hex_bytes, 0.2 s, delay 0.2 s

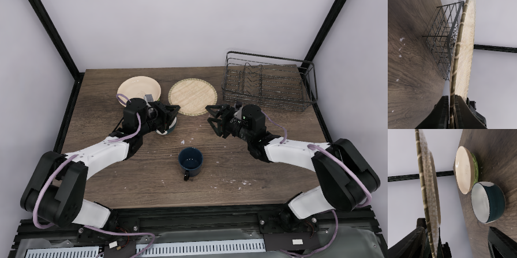R 66 686 504, -73 25 64, 16 97 -20, 55. L -54 668 513, 69 26 68, 18 -96 19, 4. Camera 860, 1 84 54, 100 -1 0

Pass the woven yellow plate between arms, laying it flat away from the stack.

8077FB8378008008007B1800800800800800800FFF
